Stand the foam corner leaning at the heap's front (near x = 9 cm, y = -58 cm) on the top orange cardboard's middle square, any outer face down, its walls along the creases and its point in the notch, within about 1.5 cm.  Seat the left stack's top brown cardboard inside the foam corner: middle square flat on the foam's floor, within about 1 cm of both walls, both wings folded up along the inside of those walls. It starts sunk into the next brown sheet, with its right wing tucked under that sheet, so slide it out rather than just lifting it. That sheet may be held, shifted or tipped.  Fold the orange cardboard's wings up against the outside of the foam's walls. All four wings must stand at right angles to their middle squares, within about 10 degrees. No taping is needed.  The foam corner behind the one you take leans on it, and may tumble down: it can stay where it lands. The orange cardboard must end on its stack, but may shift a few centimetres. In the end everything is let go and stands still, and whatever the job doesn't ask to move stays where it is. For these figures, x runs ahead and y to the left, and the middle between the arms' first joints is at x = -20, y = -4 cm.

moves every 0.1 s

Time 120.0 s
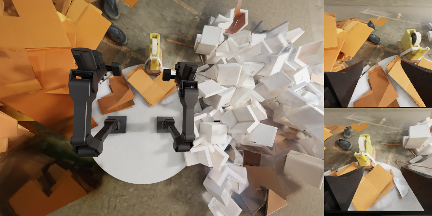C578 R551637322500567574600502498087 L450638325505565576600493499087

R482513508500502508500
R464527515501504516500
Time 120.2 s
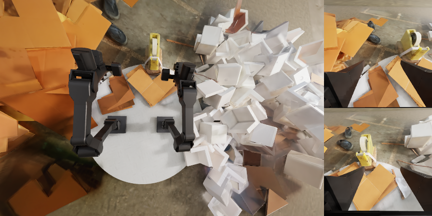C578 R546640324497567574600508497086 L450638325505565576600493499086

R454535516500505520500
R455535512499505520500
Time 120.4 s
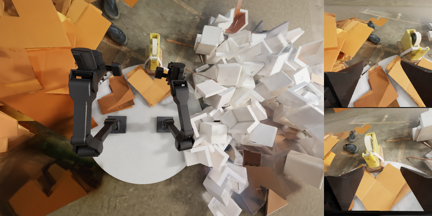C578 R537647327491566574597521493086 L450638325505565576600493499086

R453534506499504520500
R452535502498504520500
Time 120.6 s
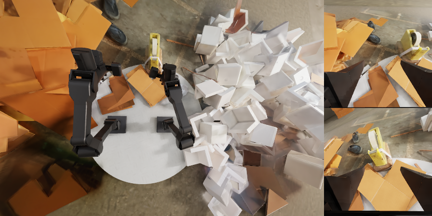C578 R528655328485565574594534489086 L450638325505565576600493499086

R453535496497504520500
R454535492497504520500
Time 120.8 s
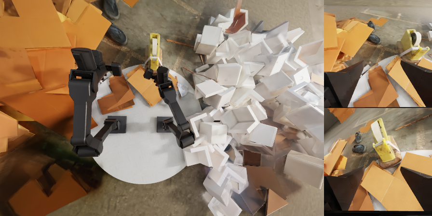C578 R519662327479564574588545485086 L450638325505565576600493499086

R455534486496504521500
R456533482495504521500
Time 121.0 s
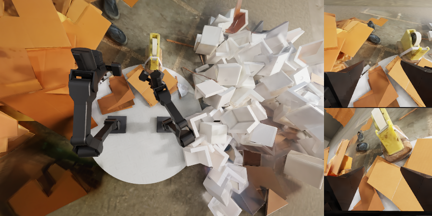C578 R510669324473563573580557481086 L450638325505565576600493499086

R459534477493504521500
R460534474492504521500
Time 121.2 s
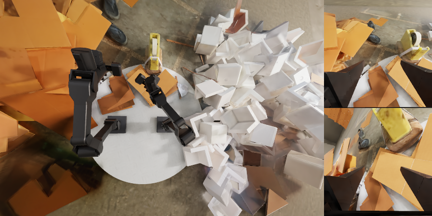C578 R504674320468562572573564478086 L450638325505565576600493499086

R463534468491504521500
R466532465491504521500
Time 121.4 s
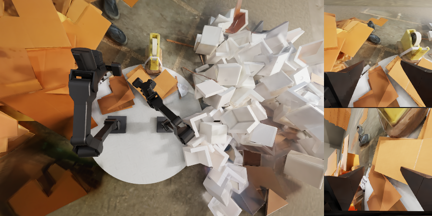C578 R495683312460561569560574470086 L450638325505565576600493499086

R471532459489504521500
R474531456488503521500
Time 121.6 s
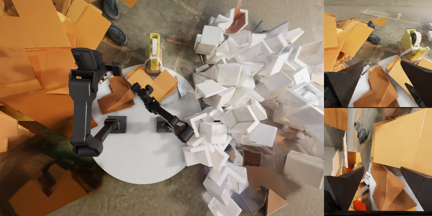C578 R489690304454559566548579463086 L450638325505565576600493499086

R479529453487503522500
R483527451486503522500
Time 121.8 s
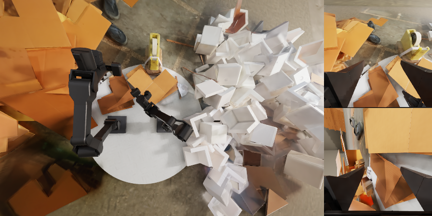C578 R486694297448558563538582457086 L450638325505565576600493499086

R491515470491502513500
R497505490497501504500
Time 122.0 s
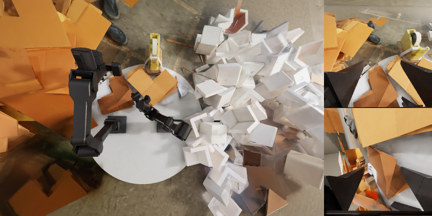C578 R484698289443556560527582449086 L450638325505565576600493499086

hold
hold
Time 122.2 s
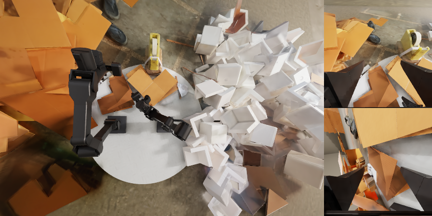C578 R484698289444556561528582450086 L450638325505565576600493499086

hold
R497508503500500501500 L493502493500493492493
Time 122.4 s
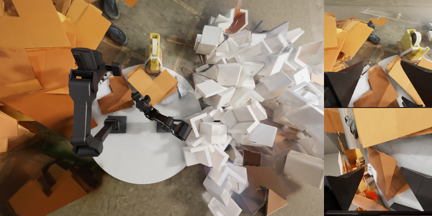C578 R484699289444556561528582450086 L450638325505565576600492500085

R495517506501500502500 L486503487499485484493
R494520507 L483504484499481479491
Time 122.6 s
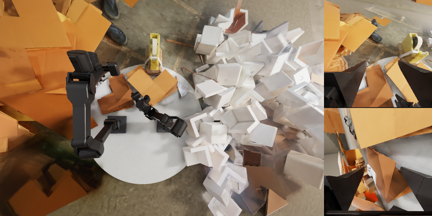C578 R483702291443555562526583450086 L447639322504565575597480512077

R494518508502500502500 L485503484500481479500
R492511509 L486504483500482480490
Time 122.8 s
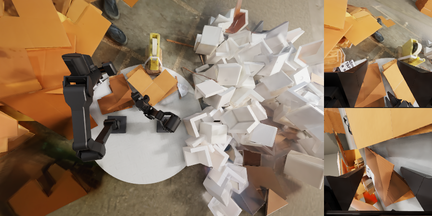C578 R482706292443554562526583451086 L444640318503565576591466525071

R491504511 L486504482499482480500
R489500513 L487505483500481480489
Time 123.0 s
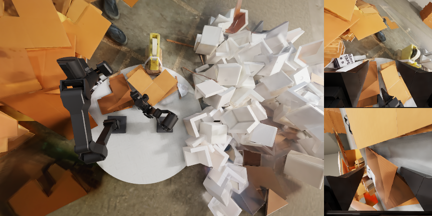C578 R480706294443553562525584452086 L441641315502566575581455537065

R489500513 L488504483500481479500
R493496507500500501483 L490504484500482479490
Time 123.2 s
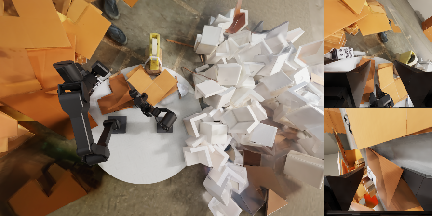C578 R478706297443553562525584451081 L438642311501566575568444547058

R498494501500499501483 L490504483501482480500
R500492499500500500475 L492506483501482480490
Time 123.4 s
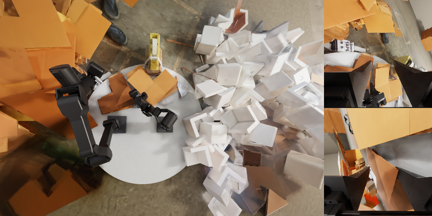C578 R478705297442553562525584451061 L437643308501565576554436555052

R500492499500500500491 L492505483501481480500
R501492500500500500472 L493505484501481480491
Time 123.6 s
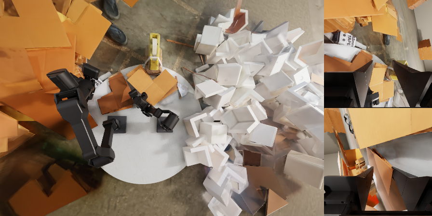C578 R478704296442554562526583451043 L435645304499565576536430561046

R500492500500500500492 L493505484501481480500
R500492499500500500473 L494505484501481480491
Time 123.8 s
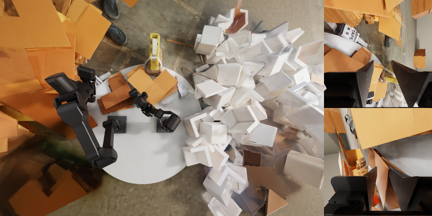C578 R478702296443554562526583451026 L434646301498565576518426565041

R500492499500500500491 L495504485502482480500
R501492499500500500473 L495505485502482480490
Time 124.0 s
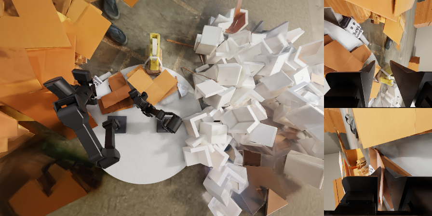C578 R478701296442554562526583451008 L433647299497565576504424565034

R500491500501500500492 L496506485502481480500
R500494500501500501495 L497505486502481480490
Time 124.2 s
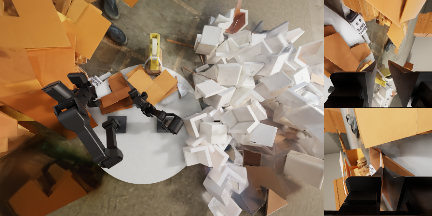C578 R478700296442553562526584451002 L432648295496565576480425563028

L497506486503481480500
L499503491502489488500
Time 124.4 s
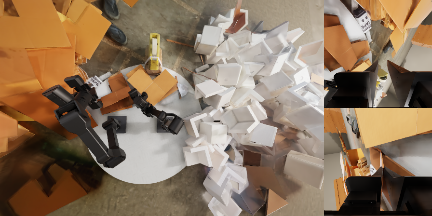C578 R478699296442553562525584452002 L432649292495565576463428559022

L500501497501496496500
hold
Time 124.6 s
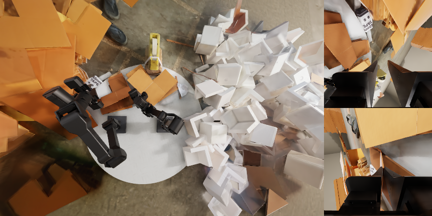C578 R478699296442553562525584452002 L432649292495564576461428558024

hold
hold
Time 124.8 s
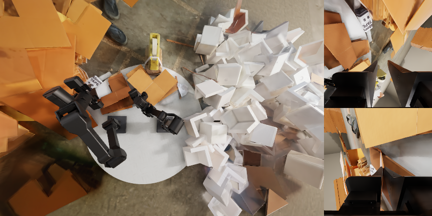C578 R478699296442553562525584452002 L432649292495564576461428558024

hold
R501492491493502495498
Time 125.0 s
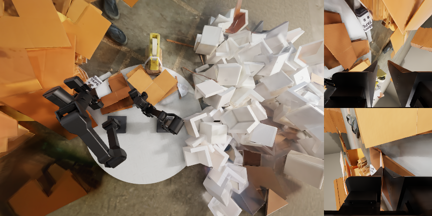C578 R478698296442554562525584451002 L432649292495564576461428558024

R503483482487503490498
R504482478483504489498
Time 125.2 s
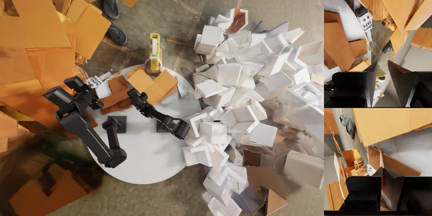C578 R479695291449565557530575442002 L432649292495564576461428558024

R504486479482504490498
R502486481483503491498
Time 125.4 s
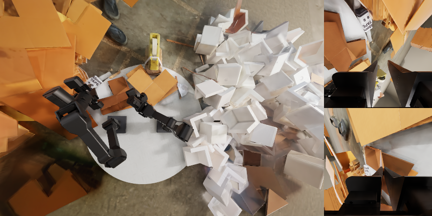C578 R479692288455574550533566432002 L432649292495564576461428558024

R502487481482503491498
R502488483482503491498
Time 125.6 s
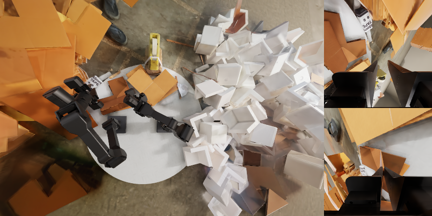C578 R480690285459580544535558426002 L432649292494564576461428558024

R501488486482502491498
R501491489482501491498
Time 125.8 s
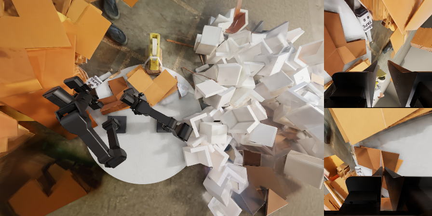C578 R480687282465587534536546419002 L432649292494564576461428558024

R501491492482501492498
R500494494482501492498
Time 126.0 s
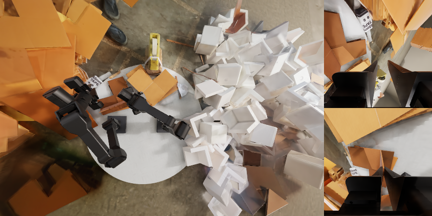C578 R480685280472594520538530412002 L432649292494564576461428558024

R499495496482500492498
R498496502482500492498
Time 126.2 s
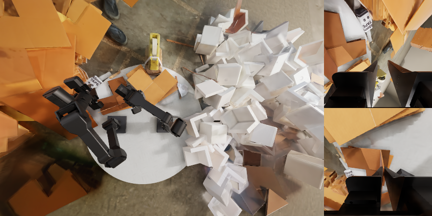C578 R479684279477597508538517409002 L432649292494564576461428558024

R497497505481500491498
R496498508481500491498
